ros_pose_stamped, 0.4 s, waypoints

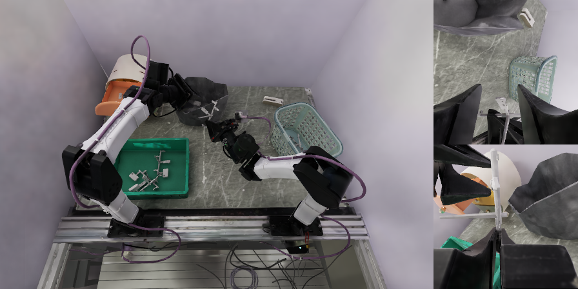R 347 34 228, 85 50 15, 50 -71 -49, 6. L 418 94 270, 65 -49 -58, 21 -62 76, 48. Camera -125 37 852, 51 -4 -86, -1 -100 4
right_pose: {position: {x: 0.3466, y: 0.0341, z: 0.2285}, orientation: {x: -0.651, y: -0.003, z: -0.658, w: 0.378}}
right_gripper: {position: 0.0057}
left_pose: {position: {x: 0.4176, y: 0.0935, z: 0.2703}, orientation: {x: 0.857, y: 0.239, z: 0.275, w: 0.365}}
left_gripper: {position: 0.0482}

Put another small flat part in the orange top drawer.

right_gripper: {position: 0.0000}
left_pose: {position: {x: 0.3765, y: 0.0731, z: 0.2713}, orientation: {x: 0.813, y: 0.307, z: 0.185, w: 0.458}}
left_gripper: {position: 0.0485}
